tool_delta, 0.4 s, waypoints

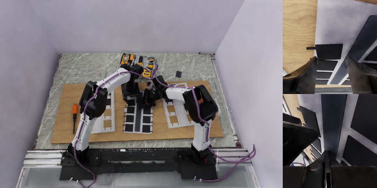R 10 932 456, -74 67 2, 67 74 -1, 0. L -41 922 491, 1 100 1, 99 -1 17, 51. Camera 964, 2 86 50, 100 -2 0

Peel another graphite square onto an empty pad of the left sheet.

R501509502496501501500 L494494515504497500501
